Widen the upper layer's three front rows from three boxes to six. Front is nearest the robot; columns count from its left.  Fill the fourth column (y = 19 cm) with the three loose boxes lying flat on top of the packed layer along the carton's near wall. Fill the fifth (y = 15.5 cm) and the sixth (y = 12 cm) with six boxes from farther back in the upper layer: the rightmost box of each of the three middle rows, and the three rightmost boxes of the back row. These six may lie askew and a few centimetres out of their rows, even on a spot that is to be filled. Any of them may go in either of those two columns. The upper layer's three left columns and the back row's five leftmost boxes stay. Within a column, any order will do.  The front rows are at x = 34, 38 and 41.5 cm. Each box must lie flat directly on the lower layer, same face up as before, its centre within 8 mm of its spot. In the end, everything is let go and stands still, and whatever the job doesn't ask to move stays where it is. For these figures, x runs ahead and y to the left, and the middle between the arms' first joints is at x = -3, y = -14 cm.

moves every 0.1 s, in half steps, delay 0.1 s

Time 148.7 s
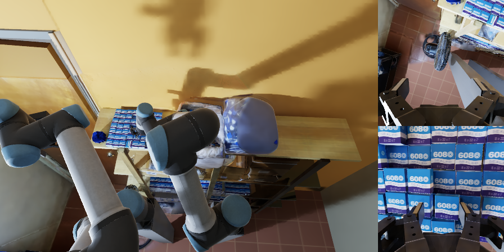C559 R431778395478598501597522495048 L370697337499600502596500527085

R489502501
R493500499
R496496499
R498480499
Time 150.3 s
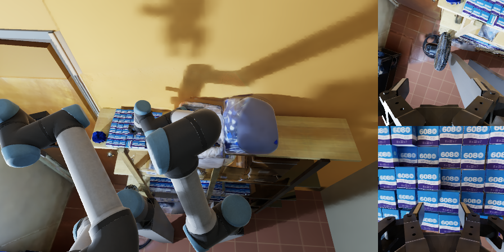C559 R430773395478598501597522495048 L370697337499600502596500527085

hold
R500502503500498500500
R498502506501492498500
R494502513503482497500
R489504522505472494500
R484508531507460492500
R478510537508448491500
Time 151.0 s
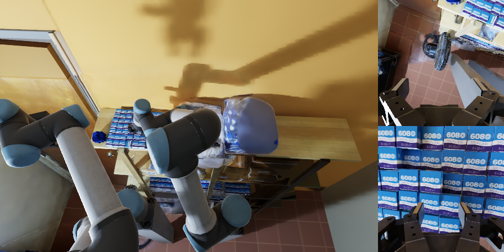C559 R429773397479598502598521501048 L370697337499600502596500527085

R475512544509436489500
R471512549511426488500
R468512552512418486500
R465514555512412486500
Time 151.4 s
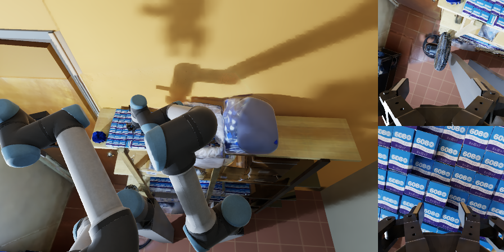C559 R426773403482598501595517526048 L370697337499600502596500527085

R464514556510408485500
R461514556510404485500
R461514556509402484500
R463512555508402485500
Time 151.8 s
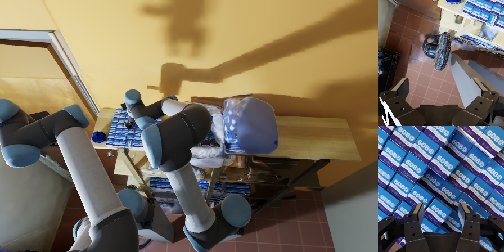C559 R423773410488599501580509560048 L370697337499600502596500527085

R464512551506404484500
R466512548505408486500
R467512543502412486500
R470512537501420487500
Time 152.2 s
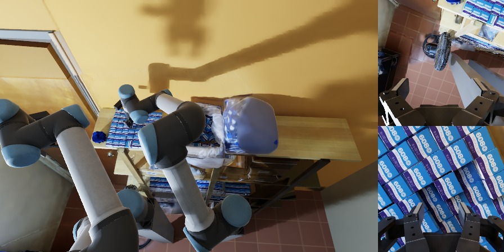C559 R419773417493600501550503586048 L370697337499600502596500527085

R472512532501428487500
R476512524501438490500
R481512518499450492500
R485512511500464494500
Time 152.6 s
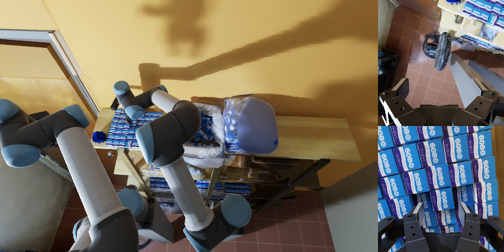C559 R416774422498600501522500598048 L370697337499600502596500527085

R489512504498476496500
R493512499497486497500
R495512496498492499500
R495512493
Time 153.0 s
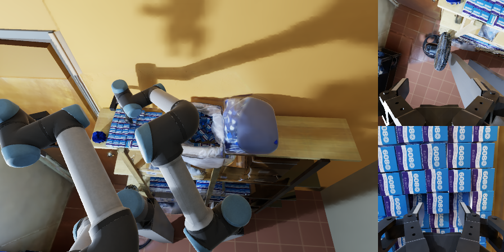C559 R414774424499600501510499599048 L370697337499600502596500527085

R497512492
R497510492
R498508493
R498506496
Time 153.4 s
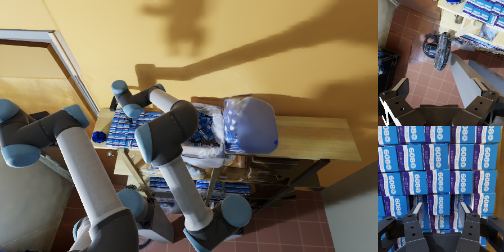C559 R414774424500600500509500600048 L370697337499600502596500527085

R500504497
hold
hold
hold
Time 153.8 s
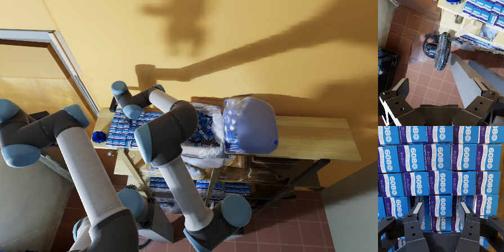C559 R414775423500600500509500600048 L370697337499600502596500527085

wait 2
R502508501
R503526503
R504534501
R504532501
R504524501
R504514501
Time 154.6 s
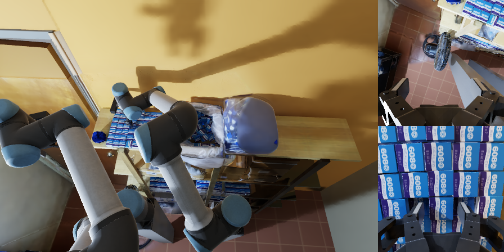C559 R414778423500600500509500600048 L370697337499600502596500527085

R503508503
R503504503
hold
hold
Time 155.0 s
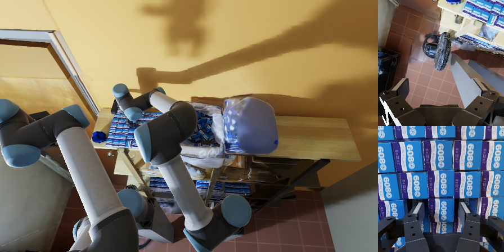C559 R414780423500600500509500600048 L370697337499600502596500527085

hold
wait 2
R498498499500500500460
R498498499500500500460
R498498499500500500460
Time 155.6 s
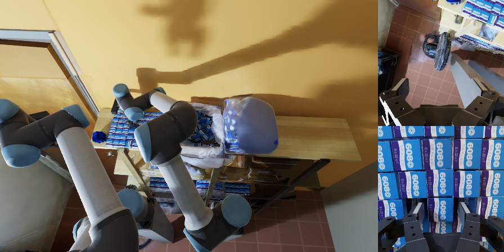C559 R414780423500600500509500600048 L370697337499600502596500527085

hold
R498498499500500500460
R497496500500500500469
R497472500500500500469
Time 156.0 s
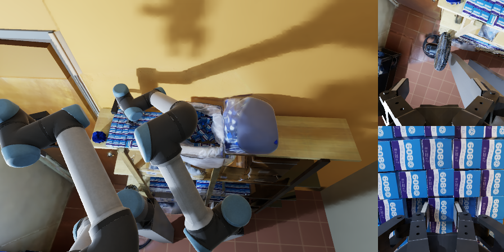C559 R415780423500600500509500600032 L370697337499600502596500527085

R499446502500500500469
R499448502
R499454502
R499468502
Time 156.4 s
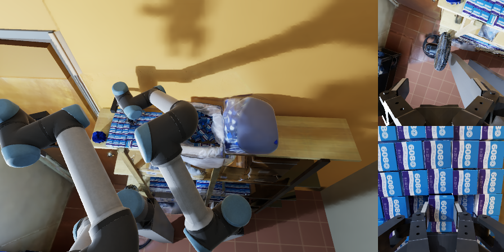C559 R415777423500600499509501600032 L370697337499600502596500527085

R499480502
R499486502
R499490502
R499492502
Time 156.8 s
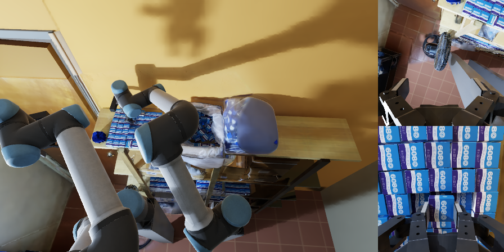C559 R415774423500600499509501600032 L370697337499600502596500527085

R499494502
R498498499
hold
hold
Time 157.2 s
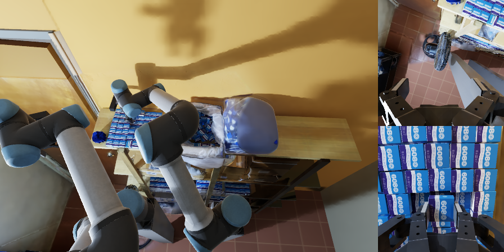C559 R414773423500600500509500600032 L370697337499600502596500527085

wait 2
R501502498500502500490
R504502495500508500490
R509502492500518500490
R516502490500530500490
R522500487500542500490
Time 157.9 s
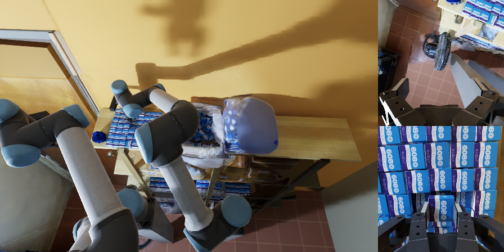C559 R415773423500600500512500599032 L370697337499600502596500527085

R530500484500554500490
R537500482500566500490
R543500479500576500490
R548500476500584500490
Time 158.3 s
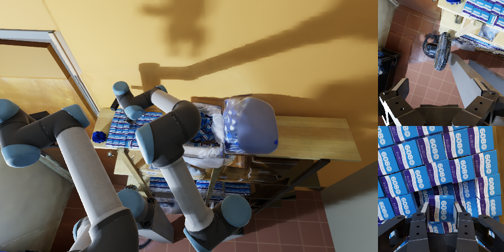C559 R417773420500600500532500595032 L370697337499600502596500527085

R551500473500590500490
R553500470500594500490
R556500466500596500490
R557500465500598500490
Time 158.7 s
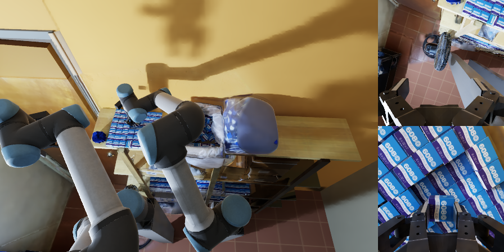C559 R423774417500600500563500577032 L370697337499600502596500527085

R557500465500598500490
R556500464500596500490
R554502465500592500490
R552502465500586500490
